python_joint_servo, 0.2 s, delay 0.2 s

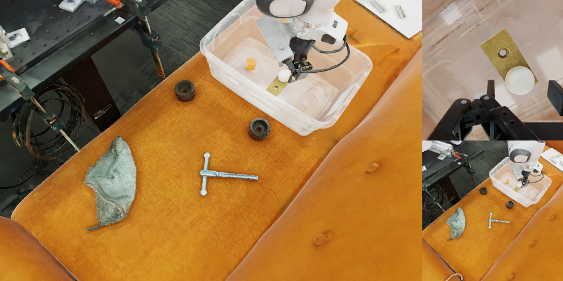R joints 43 82 2 -80 1 162 -19, 426 423 62, -4 2 -100, -86 51 4, 63. Camera 626 -137 729, -29 33 -90, 75 66 0
arm.servo_j([0.745, 1.432, 0.032, -1.404, 0.016, 2.820, -0.325])
arm.gripper.move(0.063)

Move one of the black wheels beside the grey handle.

arm.servo_j([0.673, 1.054, 0.063, -1.771, 0.117, 2.667, -0.236])
arm.gripper.move(0.087)
